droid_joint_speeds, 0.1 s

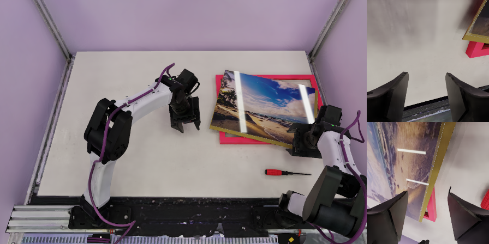R joints -23 71 40 -37 -5 75, 255 -358 85, 38 -6 -92, -92 10 -38, 59. L joints -38 120 95 -50 8 -41, 318 5 76, 11 -27 -96, 4 -96 28, 57. Camera -178 16 968, 50 1 -86, 0 -100 -1

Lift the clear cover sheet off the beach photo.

[0.01, 0.00, 0.01, -0.01, 0.01, -0.03, 0.32, 0.07, 0.00, -0.17, 0.13, 0.01, -0.31, 0.35]
